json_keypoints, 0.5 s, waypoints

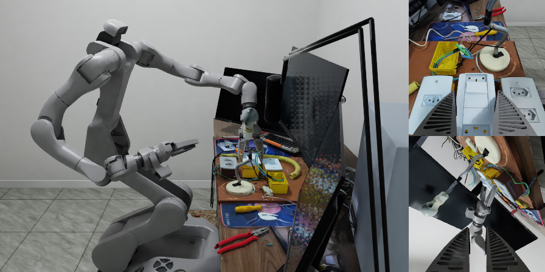R 197 -140 208, 75 65 9, -42 58 -69, 34. L 437 -3 86, 7 -54 -84, -99 -14 1, 87. Base. Camera 430 -1536 760, -12 93 -34, 99 13 0
{"right": {"points": [106.7, -218.3, 197.3, 208.6, -155.9, 226.5, 185.7, -124.4, 189.0]}, "left": {"points": [428.5, 61.9, 186.4, 384.4, -11.0, 86.4, 490.2, 4.1, 85.9]}, "base": [0.0, 0.0, 0.000]}

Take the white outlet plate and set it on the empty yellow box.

{"right": {"points": [106.6, -218.3, 197.3, 208.8, -156.2, 227.0, 185.2, -123.9, 188.4]}, "left": {"points": [427.4, 60.7, 168.3, 386.1, -12.2, 68.9, 485.3, 1.9, 67.8]}, "base": [-0.1, -0.1, 0.000]}
